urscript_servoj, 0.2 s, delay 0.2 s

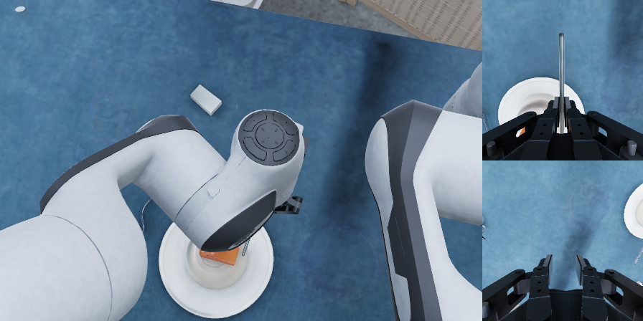R joints -8 -3 12 -120 1 117 118, 532 -205 307, 0 0 -100, -36 93 0, 30. L joints -15 7 -12 -135 2 142 -73, 449 15 140, 0 0 -100, -2 -100 0, 6. Camera 233 -22 1090, 28 9 -96, 30 -95 0
servoj([-0.1347, -0.0473, 0.2139, -2.0938, 0.0168, 2.0433, 2.0626]) # right
rq_move(165) # right
servoj([-0.2607, 0.1197, -0.2163, -2.3647, 0.0410, 2.4778, -1.2771]) # left
rq_move(237) # left

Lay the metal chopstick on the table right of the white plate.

rq_move(164) # right
servoj([-0.3194, 0.1357, -0.2465, -2.3834, 0.0552, 2.5094, -1.4151]) # left
rq_move(255) # left
